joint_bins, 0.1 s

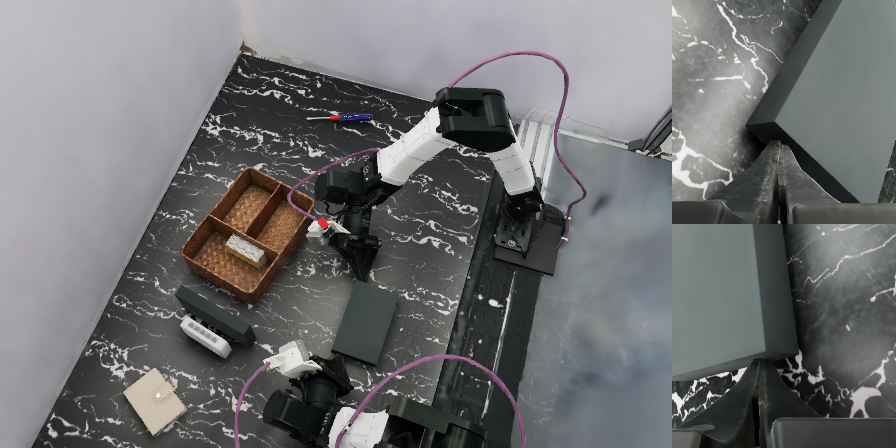R joints 21 117 60 -6 -66 -21, 291 -36 28, -15 91 -37, 79 -12 -61, 0. L joints -4 102 36 10 62 10, 285 142 30, 22 -90 -38, -66 -42 62, 0. Camera 193 420 1166, 14 -44 -89, -95 -31 0

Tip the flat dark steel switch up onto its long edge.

129 121 125 128 128 116 0 127 120 127 123 128 141 0
